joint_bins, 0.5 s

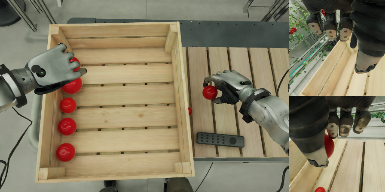R joints -19 -81 36 3 4 -15 4, 293 -249 411, -7 26 -96, -98 -20 1, 33, tips -7 -81 135, -10 -130 139, 3 -89 86, 15 -87 85, 32 -94 83. L joints -93 72 -70 13 29 -45 -11, 351 100 514, 26 0 -97, 37 -92 10, 41, tips -2 75 135, -2 131 137, 9 87 86, 22 90 85, 38 96 78. Camera 138 -24 986, 29 -7 -95, -15 -99 3

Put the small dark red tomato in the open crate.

128 128 128 128 128 128 128 70 128 128 128 128 128 128 128 128 128 128 128 128 128 128 128 129 137 131 129 125 123 129 122 128 128 128 128 128 128 128 128 128 128 128 128 128 128 128
